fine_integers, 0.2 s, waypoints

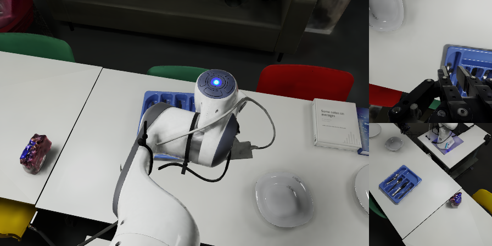R 436 -91 385, 22 -4 -97, -26 96 -10, 20. Camera 12 -95 1110, 53 12 -84, 22 -98 0
43620,-9061,38545,-4013,28941,-1041,1962

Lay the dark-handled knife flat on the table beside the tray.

47788,-6453,36659,-3644,29196,-859,1889
